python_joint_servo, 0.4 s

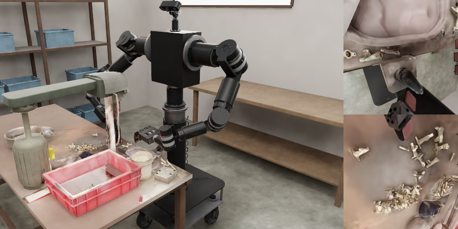R joints 126 -52 -132 -82 -65 -62 82, 421 -309 64, -54 35 -77, 78 54 -31, 117, tips -37 84 167, 69 210 227, 66 239 203, 64 257 170. L joints 47 81 143 50 51 72 90, 294 77 61, -93 -28 -22, -35 80 49, 117, tips -33 -92 164, 55 -218 212, 49 -244 186, 47 -262 154. Torso joints 65. Base. Camera 1496 1412 924, -67 -66 -34, -71 71 0
right.servo_j([2.201, -0.909, -2.299, -1.423, -1.141, -1.082, 1.423])
right.gripper.move(0.117)
right.move_thumb(-0.037, 0.084, 0.167)
right.move_index(0.069, 0.210, 0.227)
right.move_middle(0.066, 0.239, 0.203)
right.move_ring(0.064, 0.257, 0.170)
left.servo_j([0.824, 1.420, 2.496, 0.865, 0.888, 1.258, 1.566])
left.gripper.move(0.117)
left.move_thumb(-0.033, -0.092, 0.164)
left.move_index(0.055, -0.218, 0.212)
left.move_middle(0.049, -0.244, 0.186)
left.move_ring(0.047, -0.262, 0.154)
torso.move(0.065)
base.move(0.000, 0.000, 0.000)

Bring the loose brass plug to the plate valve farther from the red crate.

right.servo_j([2.227, -0.934, -2.309, -1.366, -1.135, -1.096, 1.399])
right.move_index(0.070, 0.210, 0.227)
right.move_middle(0.067, 0.239, 0.203)
right.move_ring(0.065, 0.257, 0.170)
left.servo_j([0.813, 1.438, 2.500, 0.819, 0.882, 1.271, 1.588])
left.move_ring(0.048, -0.262, 0.154)
